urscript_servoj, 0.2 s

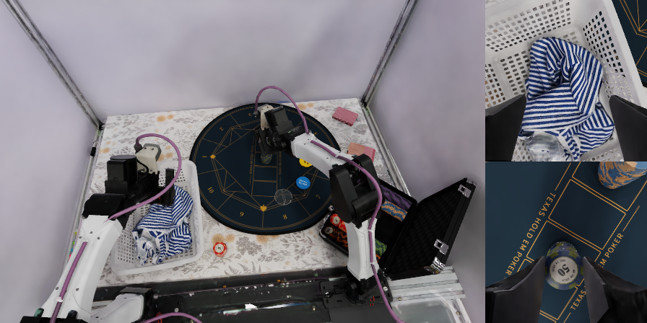R joints 22 121 92 -20 0 0, 498 -104 82, 63 25 -74, 37 -93 -1, 40. L joints -9 67 58 -37 7 4, 306 245 185, 67 -22 -71, -28 -96 3, 88. Camera -101 15 930, 54 -3 -84, -9 -100 -2
servoj([0.3813, 2.1034, 1.6133, -0.3486, 0.0002, 0.0075]) # right
rq_move(140) # right
servoj([-0.1528, 1.1694, 1.0144, -0.6508, 0.1253, 0.0753]) # left
rq_move(0) # left

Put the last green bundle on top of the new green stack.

rq_move(81) # right
